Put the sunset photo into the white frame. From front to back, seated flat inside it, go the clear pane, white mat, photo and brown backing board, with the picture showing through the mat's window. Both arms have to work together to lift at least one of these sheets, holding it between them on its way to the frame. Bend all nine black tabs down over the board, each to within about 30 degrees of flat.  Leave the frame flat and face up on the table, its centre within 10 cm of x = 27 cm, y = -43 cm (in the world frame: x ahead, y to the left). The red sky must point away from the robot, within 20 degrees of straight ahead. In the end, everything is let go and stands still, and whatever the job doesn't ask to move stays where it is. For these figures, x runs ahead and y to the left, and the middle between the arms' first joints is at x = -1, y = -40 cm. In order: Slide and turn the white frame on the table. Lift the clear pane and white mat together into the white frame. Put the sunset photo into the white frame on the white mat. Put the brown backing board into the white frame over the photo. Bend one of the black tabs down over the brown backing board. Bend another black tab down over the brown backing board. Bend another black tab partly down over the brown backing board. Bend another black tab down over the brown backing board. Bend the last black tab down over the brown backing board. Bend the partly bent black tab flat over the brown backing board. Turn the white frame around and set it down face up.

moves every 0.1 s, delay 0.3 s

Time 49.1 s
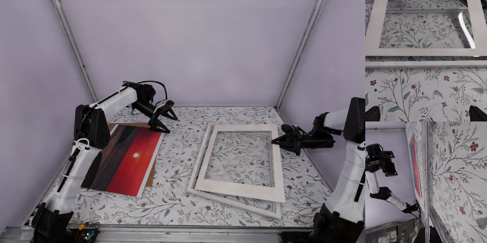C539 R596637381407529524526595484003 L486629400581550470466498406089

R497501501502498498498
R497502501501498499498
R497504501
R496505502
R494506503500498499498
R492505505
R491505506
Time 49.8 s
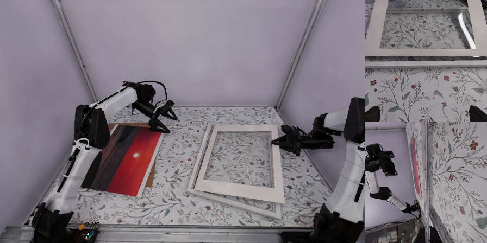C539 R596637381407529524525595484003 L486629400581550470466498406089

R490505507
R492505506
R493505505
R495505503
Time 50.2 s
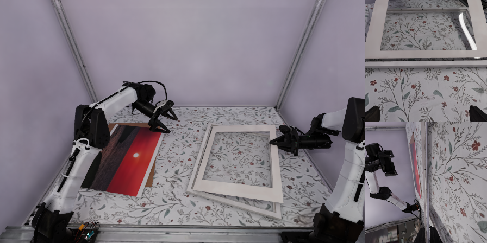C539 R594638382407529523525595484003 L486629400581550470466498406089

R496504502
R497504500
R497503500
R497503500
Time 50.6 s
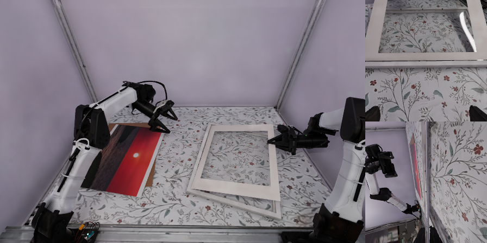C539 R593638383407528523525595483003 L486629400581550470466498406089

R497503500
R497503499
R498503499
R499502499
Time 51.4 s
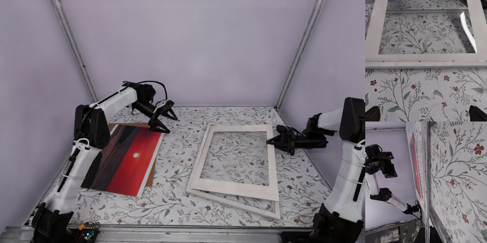C539 R592639383407528523525595483003 L486630400581550470466498406089

R501501501
R502501503
R503501505
R503501507
R504501509
R504501509
R505503508
R504505506
R503505503
R503505503
R503504503
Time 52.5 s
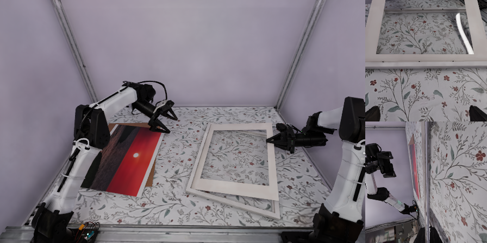C539 R592638385407529523527595486003 L486630400581550470466498406089

R503504503
R503504503
R503505503
R503504503
R502502502
R502501501
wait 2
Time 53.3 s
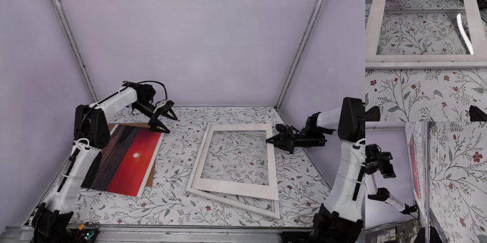C539 R592639386407529523526595485003 L486630400581550470466498406089

R500504498498500492540
R499507497497500486540
R499508497496500480540
R496503496494501477516
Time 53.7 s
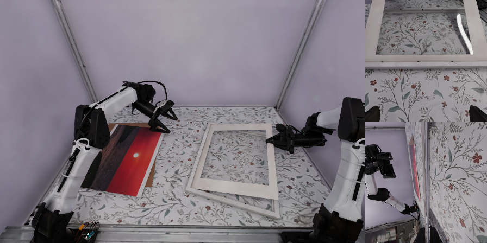C539 R592640386407530522527595486010 L486630400581550470466498406089

R495501497494501476511
R495503497493502475500
R496508496492503475500
R498512495491504475500
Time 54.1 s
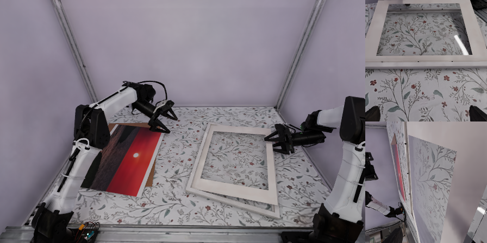C539 R592643386415549520547587485055 L486630400581550470466498406089

R500514494491504475500
R502514494492504475500
R503514493492504475500
R504513493493504475500
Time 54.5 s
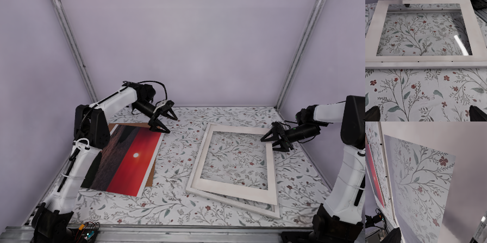C539 R591646387430570516567572480055 L486630400581550470466498406089

R506507493495504482500
R507501494497504488500
R510496494499504494500
R510494493500503497500
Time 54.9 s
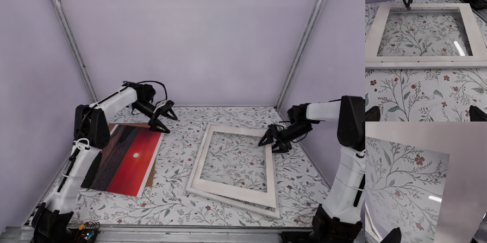C539 R591652385448585510581553476055 L486630400581550470466498406089

R509492493501503499500
R508492493
R509492492
R508493491
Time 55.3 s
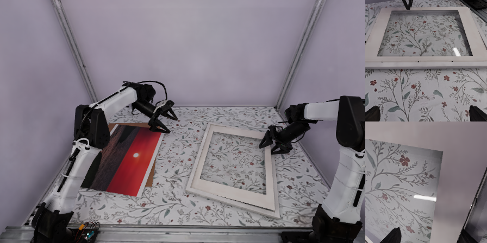C539 R593653385452587510584549475055 L486630400581550470466498406089

R508494490
R506495489
R502495489
R500495489
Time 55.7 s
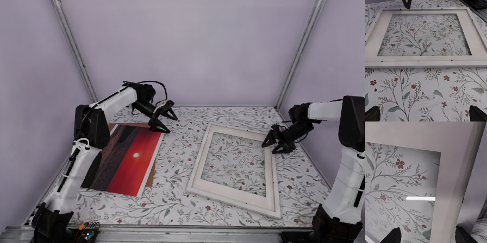C539 R596653386453587512583549474055 L486630400581550470466498406089

R498495489
R498494489
R498495489
R498495489
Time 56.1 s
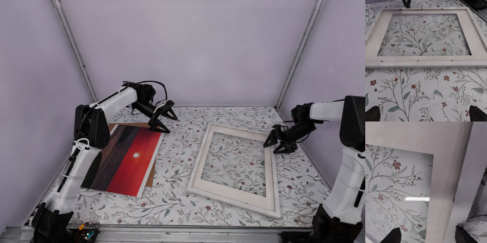C539 R598653386453587513584549475055 L486630400581550470466498406089

R498495490
R499496494
R500498497
hold
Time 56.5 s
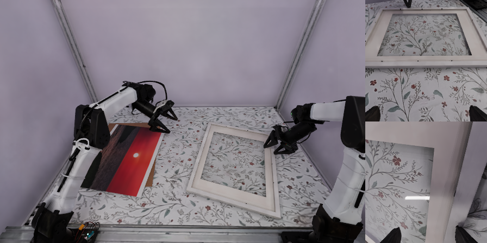C539 R597652384453587512584549475055 L486630400581550470466498406089

hold
hold
hold
R499498500500500500475 L500500500500500500460
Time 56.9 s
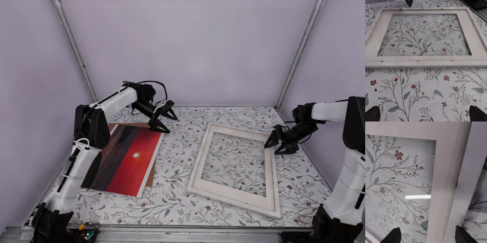C539 R597651383453587512584549474055 L486630400581550470466498406089

R498495500500500500475 L500500500500500500460
R494490500502496499483 L500500500500500500460
R489485501504492498500 L500500500500500500460
R483482503509486496500 L500500500500500500460
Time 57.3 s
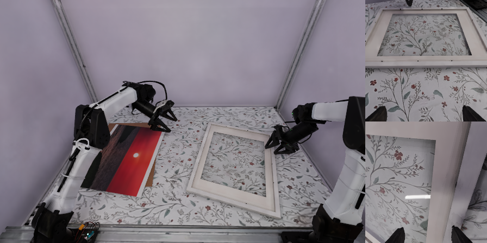C539 R597651383453587512583549474031 L486630400581550470466498406050

R475481505512480494500 L500500500500500500473
R471481507515475493500 L494501502500497502493
R471482508516474492500 L487503504499494504500
R473484509517474492500 L474505509499489508500
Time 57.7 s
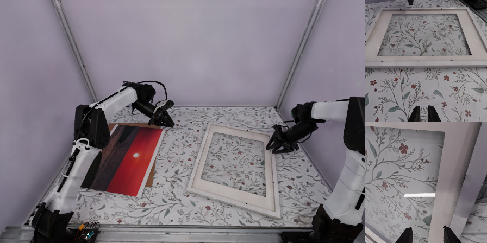C539 R595649381453588510585548479031 L486630400581550470466498406004

R475484510517475492500 L464502517501484509500
R481486511515480494500 L466499521502484508500
R481486512515481495500 L463500524502482509500
R480486513516481495500 L463504525502481510500
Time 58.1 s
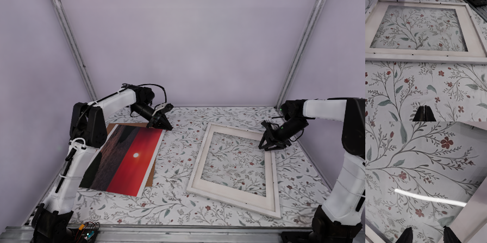C539 R586646380456589509590544505031 L482633398579553470470492405000

R482487513515483495500 L469508519500484509500
R478485514516481495500 L464508520500481510500
R478485515517480495500 L462506523500479510500
R480486515516482496500 L467505519500482508500
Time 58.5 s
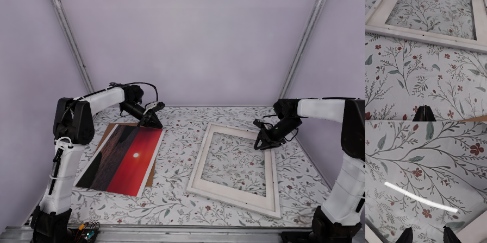C539 R579645379458591508589539526031 L470634401577561483488489401000

R478485515517480496500 L464503522501480508500
R477484516518479495500 L461505524501479509500
R479485517517482496500 L467506520501481508500
R476485517518481496500 L463505522501479508500
